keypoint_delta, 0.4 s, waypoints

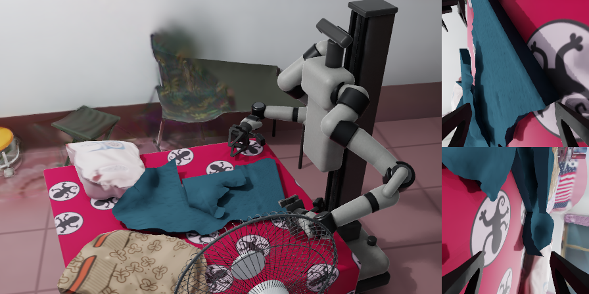R 44 1219 1764, -48 31 -82, -16 -95 -27, 63. L 224 1227 1388, -41 47 78, 34 87 -35, 80. Camera 1275, 0 56 83, 100 0 0

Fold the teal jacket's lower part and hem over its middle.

R500500500500504501499496498 L502501499503504498499497503
